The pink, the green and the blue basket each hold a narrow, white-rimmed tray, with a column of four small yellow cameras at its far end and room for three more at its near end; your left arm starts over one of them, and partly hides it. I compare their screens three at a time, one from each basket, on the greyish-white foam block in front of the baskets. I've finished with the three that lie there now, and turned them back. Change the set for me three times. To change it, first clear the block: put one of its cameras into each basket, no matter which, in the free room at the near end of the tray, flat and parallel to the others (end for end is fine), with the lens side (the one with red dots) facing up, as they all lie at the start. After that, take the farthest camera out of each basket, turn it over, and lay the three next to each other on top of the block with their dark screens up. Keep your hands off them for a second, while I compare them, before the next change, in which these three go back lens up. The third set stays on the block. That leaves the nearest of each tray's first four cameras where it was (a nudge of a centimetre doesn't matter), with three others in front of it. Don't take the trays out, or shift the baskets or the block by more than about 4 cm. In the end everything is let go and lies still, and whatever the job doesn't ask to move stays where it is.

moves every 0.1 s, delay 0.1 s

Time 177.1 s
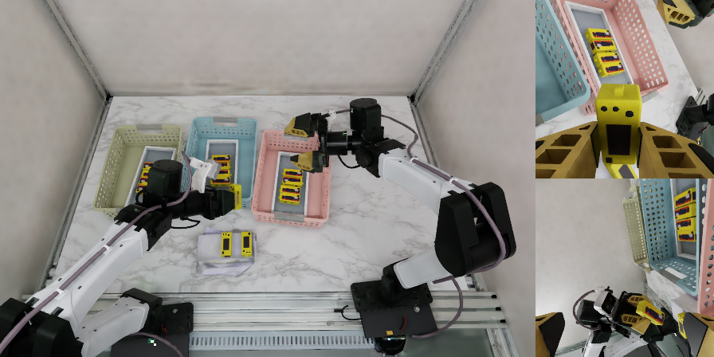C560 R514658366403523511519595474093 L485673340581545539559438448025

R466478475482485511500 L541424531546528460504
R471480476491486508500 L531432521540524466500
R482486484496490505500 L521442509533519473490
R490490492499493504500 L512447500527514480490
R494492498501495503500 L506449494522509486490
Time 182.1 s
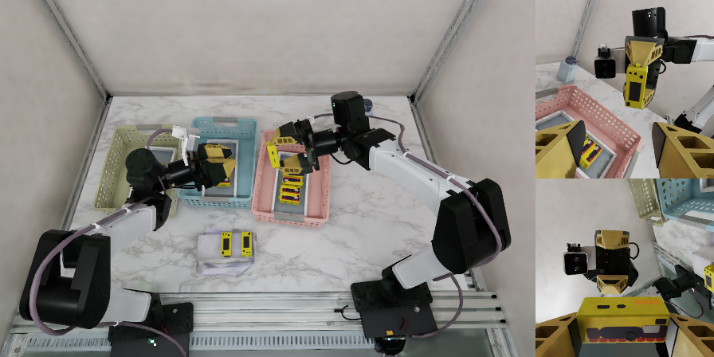C560 R505650354403523488526591467060 L481649353594495535528455416050

R520561486517505449490 L431523527469470512500
R523564486519506444490 L448523523473476510500
R528561490522507443490 L466524515478483507500
R530555497523507445490 L486524504483492504500
R532550502523509447490 L495517500489496502500
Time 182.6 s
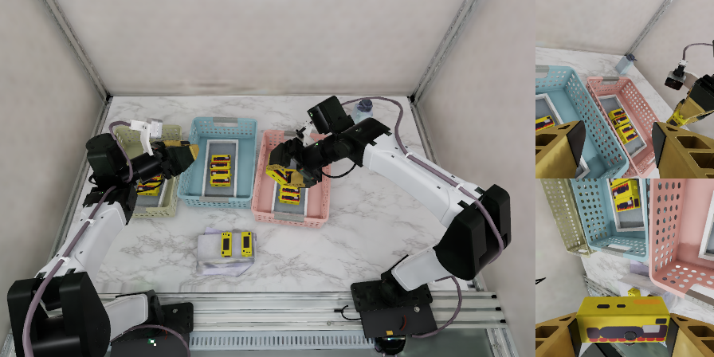C560 R509667348432573503572568486060 L459653362578516561557442441050

R530552507517508454490 L497506500494498502500
R527556509511507459490 L498501501497499501500
R523569510501507464490 L499498501
R518579507493505468490 L499497502
R514571503490504475490 L499497502
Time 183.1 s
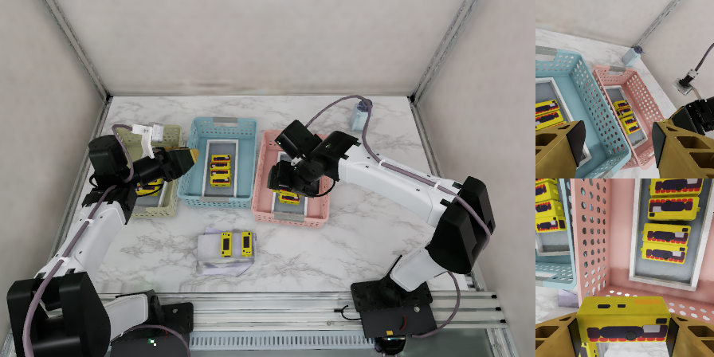C560 R514684348473594518595529493060 L458656362577521561559439447050

R512560499490504480490
R510537498494503487490
R508523498496503491490
R506515498498503493490
R506515498498503493490
